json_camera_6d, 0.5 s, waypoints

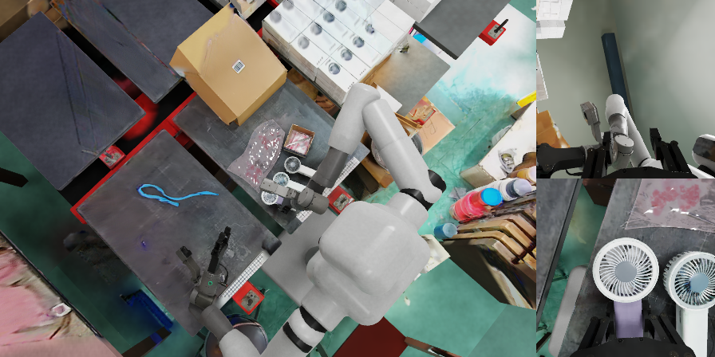R 50 85 1339, -34 6 94, 37 -91 20, 28. L -138 175 1160, 31 -91 -28, -23 22 -95, 44. Camera 1357, 0 -21 -98
{"right": {"position": [0.050, 0.085, 1.339], "rotation": [-0.862, -0.417, -0.287, 0.373, -0.907, 0.198], "gripper": 0.028}, "left": {"position": [-0.138, 0.175, 1.160], "rotation": [-0.921, -0.361, 0.145, -0.234, 0.216, -0.948], "gripper": 0.044}}

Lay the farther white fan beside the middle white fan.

{"right": {"position": [0.050, 0.086, 1.348], "rotation": [-0.861, -0.419, -0.290, 0.371, -0.905, 0.206], "gripper": 0.044}, "left": {"position": [-0.138, 0.175, 1.160], "rotation": [-0.921, -0.361, 0.145, -0.234, 0.217, -0.948], "gripper": 0.044}}
